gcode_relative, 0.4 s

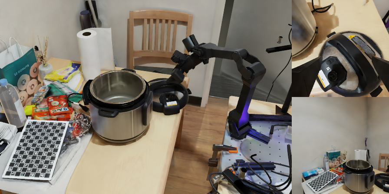R 310 -259 176, 65 -18 -74, -27 -96 -1, 86. Camera 325 951 1030, 7 -77 -64, -99 -10 1

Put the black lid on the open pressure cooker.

G91 G1 X-1.3 Y-25.6 Z-25.5 A0.4 B0.6 C-0.8 S86.0
